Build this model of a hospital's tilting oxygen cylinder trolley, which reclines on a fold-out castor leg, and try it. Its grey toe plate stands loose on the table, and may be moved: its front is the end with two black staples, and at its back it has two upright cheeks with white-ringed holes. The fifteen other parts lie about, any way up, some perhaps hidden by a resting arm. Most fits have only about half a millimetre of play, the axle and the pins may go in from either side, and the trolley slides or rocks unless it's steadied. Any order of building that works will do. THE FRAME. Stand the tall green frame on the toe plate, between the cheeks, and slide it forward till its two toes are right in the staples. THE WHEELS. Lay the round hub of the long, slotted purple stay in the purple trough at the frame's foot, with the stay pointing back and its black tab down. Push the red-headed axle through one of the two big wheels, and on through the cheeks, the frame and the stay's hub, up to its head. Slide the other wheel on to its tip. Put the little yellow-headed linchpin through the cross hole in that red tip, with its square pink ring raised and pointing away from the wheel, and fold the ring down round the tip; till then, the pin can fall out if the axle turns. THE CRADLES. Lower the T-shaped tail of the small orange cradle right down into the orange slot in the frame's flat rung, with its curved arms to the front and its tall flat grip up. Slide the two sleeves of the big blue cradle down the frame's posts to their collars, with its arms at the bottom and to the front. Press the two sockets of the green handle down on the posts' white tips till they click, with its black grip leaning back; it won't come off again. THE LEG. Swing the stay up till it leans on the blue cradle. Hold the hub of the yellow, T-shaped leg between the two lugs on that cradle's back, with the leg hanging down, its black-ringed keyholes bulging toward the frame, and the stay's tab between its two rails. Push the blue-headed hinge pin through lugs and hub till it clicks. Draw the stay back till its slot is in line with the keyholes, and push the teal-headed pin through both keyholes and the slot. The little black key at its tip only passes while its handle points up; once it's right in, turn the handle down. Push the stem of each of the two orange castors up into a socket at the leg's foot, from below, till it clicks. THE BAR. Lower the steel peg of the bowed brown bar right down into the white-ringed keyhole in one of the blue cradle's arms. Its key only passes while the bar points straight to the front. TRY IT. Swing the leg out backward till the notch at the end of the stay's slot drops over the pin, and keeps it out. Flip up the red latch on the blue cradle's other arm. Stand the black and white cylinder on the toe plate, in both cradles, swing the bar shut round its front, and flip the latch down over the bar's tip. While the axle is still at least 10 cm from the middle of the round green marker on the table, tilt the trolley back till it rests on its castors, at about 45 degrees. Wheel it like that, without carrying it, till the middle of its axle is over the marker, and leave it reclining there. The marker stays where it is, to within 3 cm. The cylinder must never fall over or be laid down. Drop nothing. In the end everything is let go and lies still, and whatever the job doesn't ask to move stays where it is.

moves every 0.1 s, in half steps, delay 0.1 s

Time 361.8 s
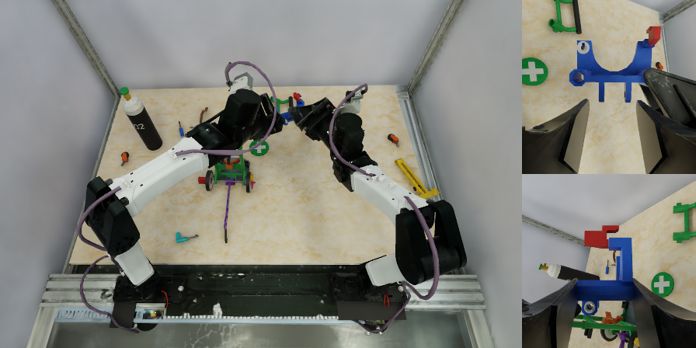C561 R516673400459509591554582516054 L501671391540544580583445488051

R500504500 L500496500
L500496500
L500496500
L500496500
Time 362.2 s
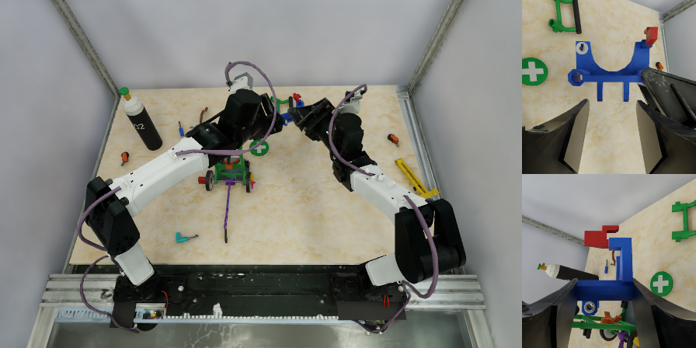C561 R516674400459509591555582516054 L501671391540544580583445488051

L500496500
L500496500
L507506507
L512514512
L516520515
L514518513500500502500
L512516512
